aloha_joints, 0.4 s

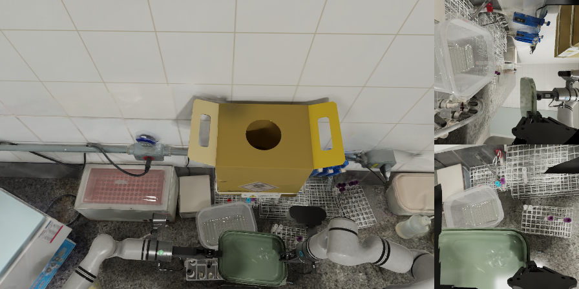R joints 66 45 -106 -114 -58 -96 255, 214 -154 220, -1 17 -98, 0 -98 -17, 2. L joints -8 -64 106 107 31 63 -181, 219 53 249, 0 -98 -18, 0 -18 98, 9. Camera 71 39 1200, 48 3 -88, 4 -100 -1
[-0.147, -1.118, 1.859, 1.866, 0.537, 1.100, -3.162, 0.14, 1.160, 0.777, -1.842, -1.992, -1.015, -1.674, 4.454, 0.02]

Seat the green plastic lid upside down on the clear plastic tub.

[-0.141, -1.116, 1.859, 1.873, 0.536, 1.097, -3.160, 0.00, 1.160, 0.777, -1.842, -1.991, -1.014, -1.675, 4.454, 0.23]
